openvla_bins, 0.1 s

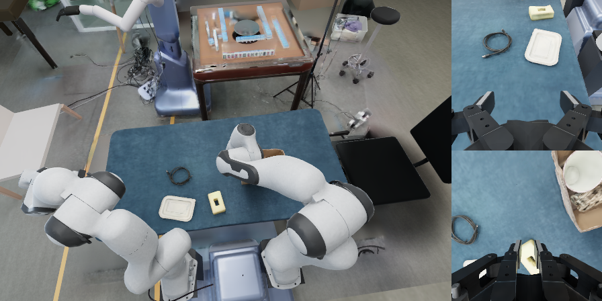R 14 78 1134, -19 49 85, 92 39 -2, 18. L -569 196 1103, 72 27 64, 13 85 -51, 85. Camera 1233, -3 -50 -86

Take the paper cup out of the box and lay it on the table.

139 123 128 129 131 137 54 128 128 128 128 128 128 255
